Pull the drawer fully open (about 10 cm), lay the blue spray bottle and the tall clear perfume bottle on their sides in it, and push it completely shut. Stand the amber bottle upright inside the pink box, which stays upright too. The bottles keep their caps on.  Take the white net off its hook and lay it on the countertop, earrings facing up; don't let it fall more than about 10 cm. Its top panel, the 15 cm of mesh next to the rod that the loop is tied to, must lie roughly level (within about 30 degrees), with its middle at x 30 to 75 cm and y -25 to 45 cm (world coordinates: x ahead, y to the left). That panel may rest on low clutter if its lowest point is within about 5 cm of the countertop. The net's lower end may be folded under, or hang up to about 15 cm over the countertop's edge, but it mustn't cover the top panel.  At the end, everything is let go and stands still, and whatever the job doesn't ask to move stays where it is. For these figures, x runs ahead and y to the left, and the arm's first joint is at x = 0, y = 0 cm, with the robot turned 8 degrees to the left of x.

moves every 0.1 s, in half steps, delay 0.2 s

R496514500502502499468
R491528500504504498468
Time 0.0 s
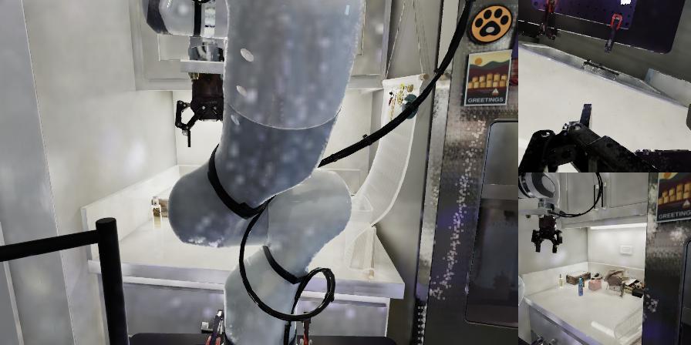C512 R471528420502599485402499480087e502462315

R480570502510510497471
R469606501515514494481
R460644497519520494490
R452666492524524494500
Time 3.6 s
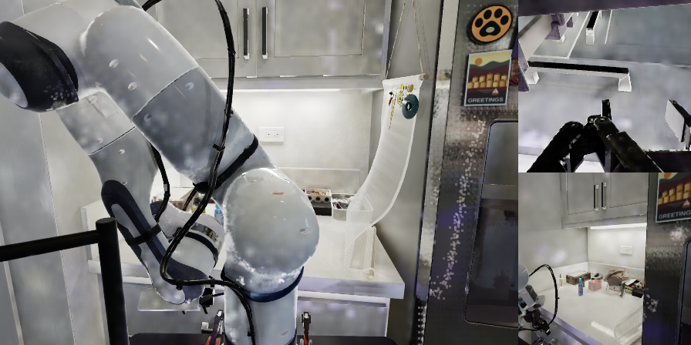C512 R458635423515592536402511514056e438483355

hold
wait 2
R500512504
R499526510
R502556524
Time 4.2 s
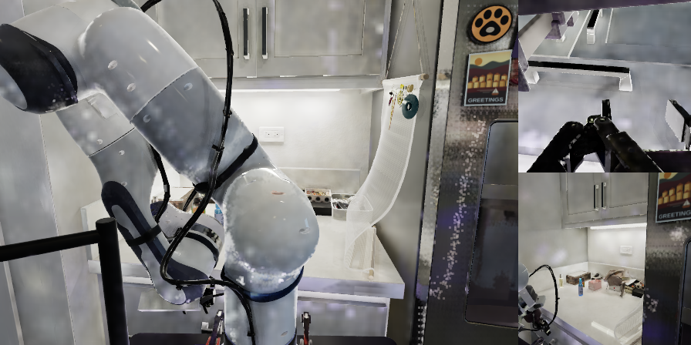C512 R458635423515592536402511514056e437485356

R504582537
R507578542
R510568543
R505550534
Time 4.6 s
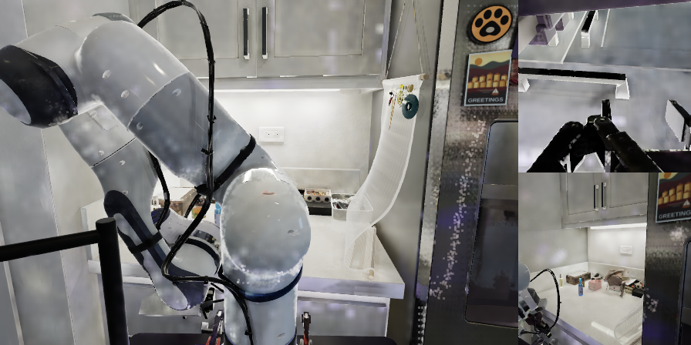C512 R457643425514592535402510514056e433491361

R501538522
R496530514
R497524506
R497516506
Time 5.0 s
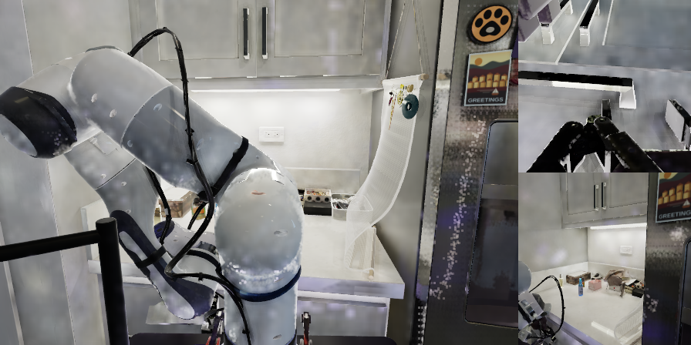C512 R459649429515592536402511514056e429499366

R498508505
R498502505
R498500505
R497498506
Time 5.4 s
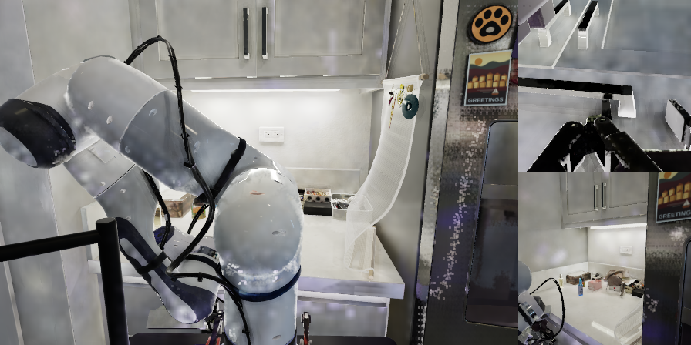C512 R459652429516592536402511514056e428503367

R497498506
R497498506
R497498506
R497498506
R498498505
R498498505
R498498505
R498498505
R495498491
R494498476
R491500455
R493500433
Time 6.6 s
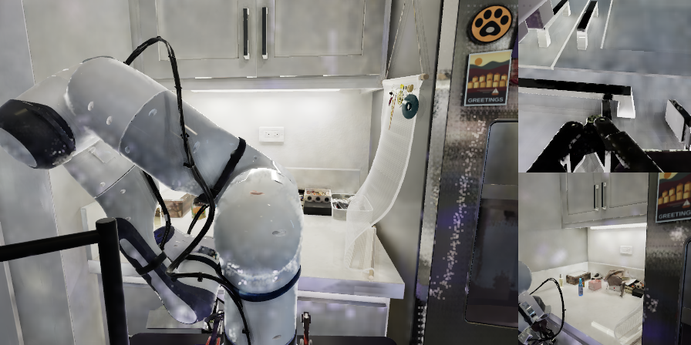C512 R458652429515592536402510514056e427503366

R492500413
R489500397
R489500392
R488502395
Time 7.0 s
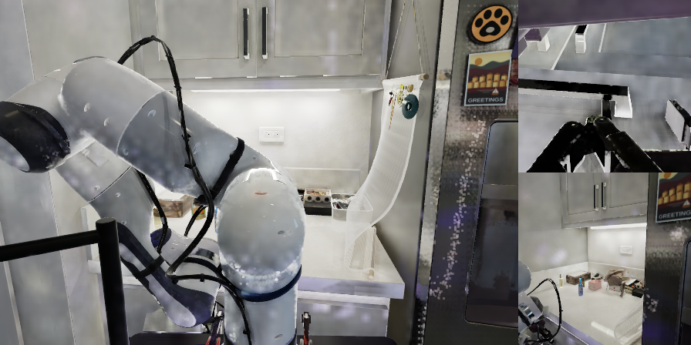C512 R457652425515591537402511515056e426504361

R492502413
R494502435
R496500450
R497500461
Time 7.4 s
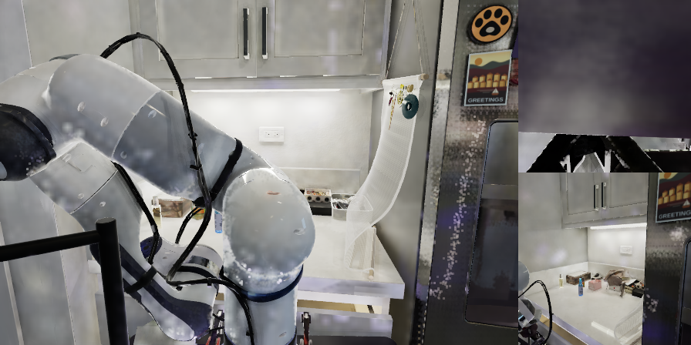C512 R456652417516591538402511514056e425504353

R500496466
R500492466
R498488467
R500484470
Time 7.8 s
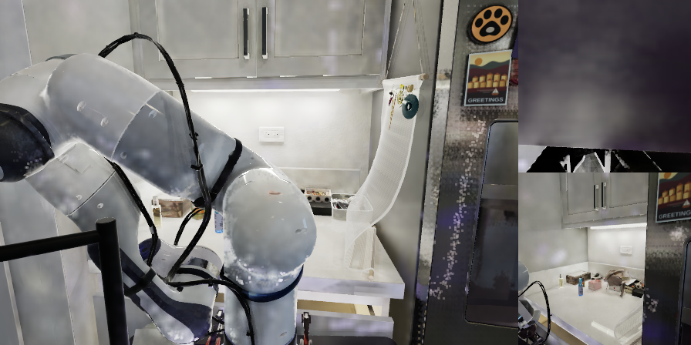C512 R456652416516591538402511514056e425504352

R498472471
R498462471
R489442472
R481422474
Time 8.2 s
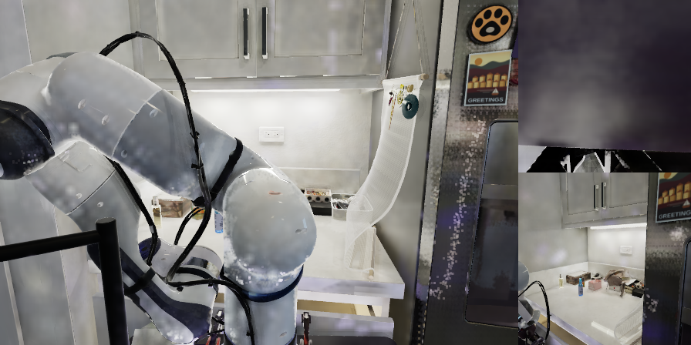C512 R456651415515591537402510515056e426502351

R476402477
R480388477494500494500
R483380473492500493500
R484380466490500494500
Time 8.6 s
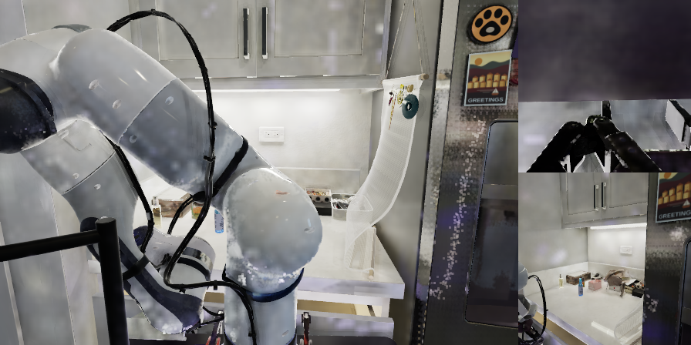C512 R449641416513591540401508514056e434490346

R490396469491500496500
R496416472489500497500
R509452500492500493500
R518478529493500492500
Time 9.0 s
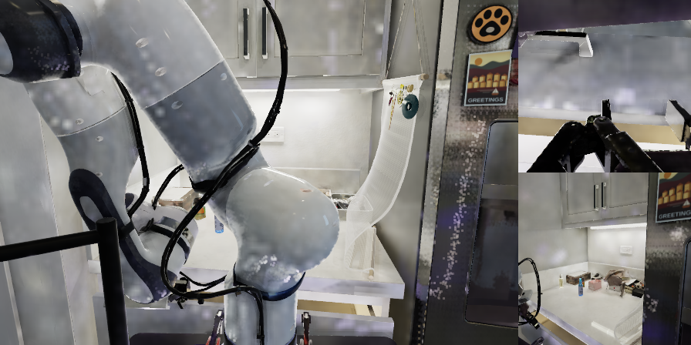C512 R442625417513590541401507515056e447475339

R522498554497500490500
R520504571501500490500
R518526558501498490500
R518544541501496490500
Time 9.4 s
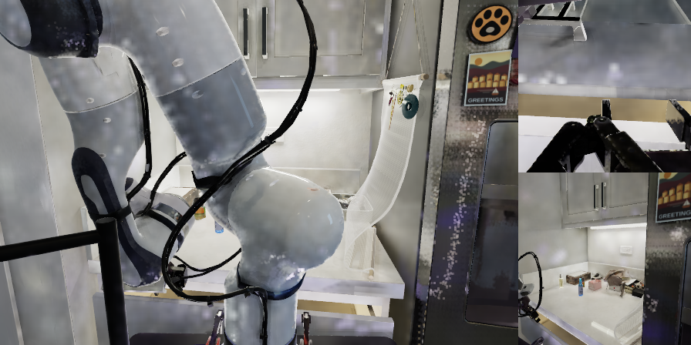C512 R441620422512591540401507515056e452471340

R520558523499494489500
R520566516499494489500
R520554507500494491500
R516540500500496491500
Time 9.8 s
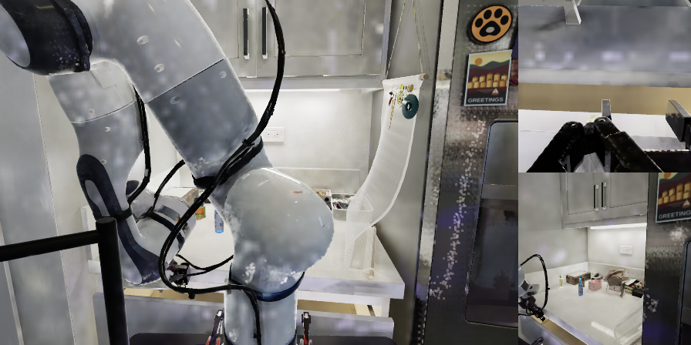C512 R441624429513591540402507516056e447474347

R514524488501496493500
R508516477499498494500
R505512459
R506508444
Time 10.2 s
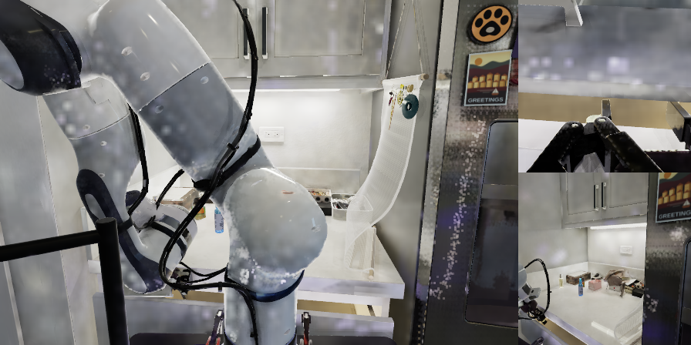C512 R442629430514590541402509515056e442479349

R506508431
R507508421499498494500
R509508425499498494500
R513508432498498492500
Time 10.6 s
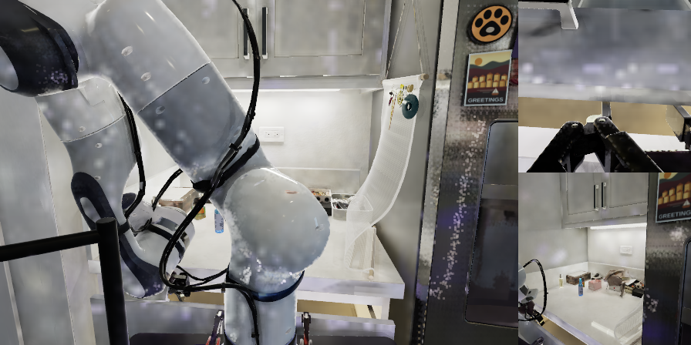C512 R440629425514590541401508515056e442479345

R517506443498498492500
R521506455498500492500
R525504466496500493500
R526504472496500493500
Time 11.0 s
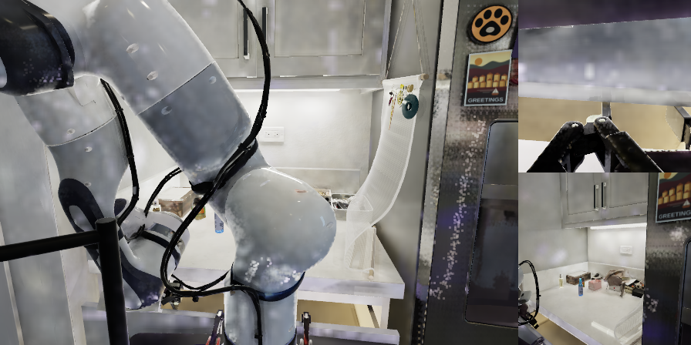C512 R438630419513590542401508514056e442479340

R526504472496500493500
R526504472496500493500
R526504472496500493500
R526504472496500493500
R526504472496500493500
R522506474496500493500
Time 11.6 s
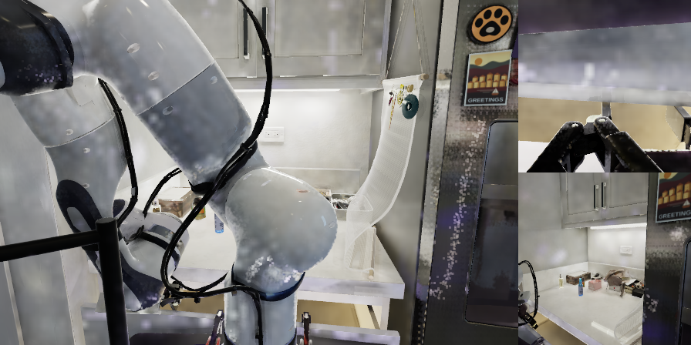C512 R439629418513590542401508514056e443479339

R521506475496500493500
R519508476494500494500
R519508476494498494500
R519508476494498494500
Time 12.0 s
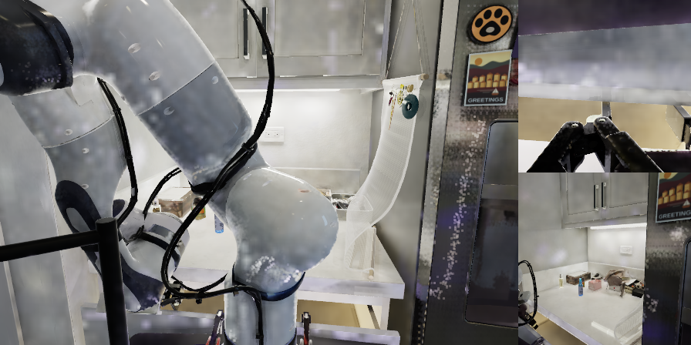C512 R439629418513589543401508515056e443479338

R519508476494498494500
R519508476494498494500
R519508476494498494500
R519508476494498494500
R519508476494498494500
R519508476494498494500
R517496481494498494500
R517486489494498494500
R509464495491498496500
R496444502488498500500
R480424497481500508500
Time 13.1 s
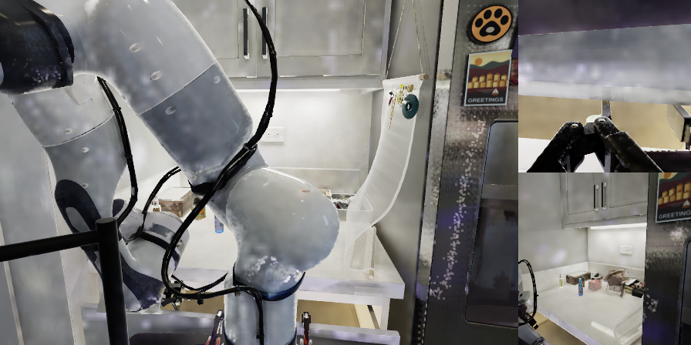C512 R441628418516589542402510515056e446477337

R467412490474500514500
R465416482470500516500
R468428474467500515500
R475442475469500515500
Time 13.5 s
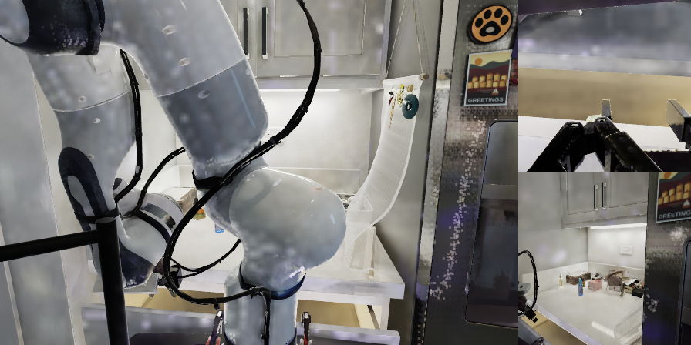C512 R438618418514591538402509515056e456469337

R481450483474500514500
R486448499476506515500
R491442512476512515500
R504426545477528520500
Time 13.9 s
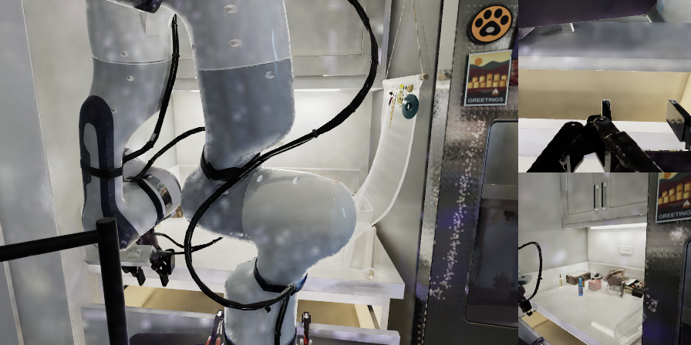C512 R434608414507597523401503516056e476459342

R515408578475542525500
R534390616475560530500
R550378641474572532500
R559372655473580533500
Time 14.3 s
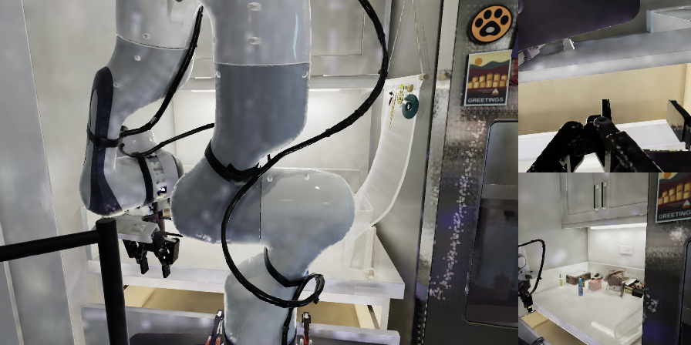C512 R437600418500600507406498535056e484457343

R566370658472582536500
R569370660472584536500
R572372661471588534500
R572386666471588534500
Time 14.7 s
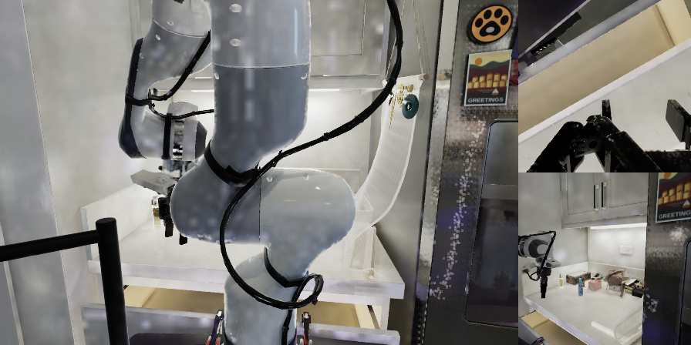C512 R445587434487599495425494566056e488456346

R575398671471586534500
R582424679475578534500
R590444686480570534500
R589470679487558530500
